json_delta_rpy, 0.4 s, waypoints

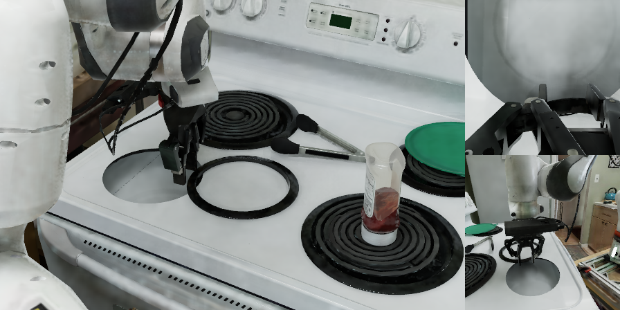R 562 -38 9, 0 0 -100, 98 -19 0, 45. Camera -429 -316 687, 83 16 -53, 19 -98 0

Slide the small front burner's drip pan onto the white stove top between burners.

{"arm": {"position": {"x": -4.3, "y": -20.2, "z": 2.0}, "rotation": {"roll": 1.6, "pitch": -0.2, "yaw": 0.2}}}
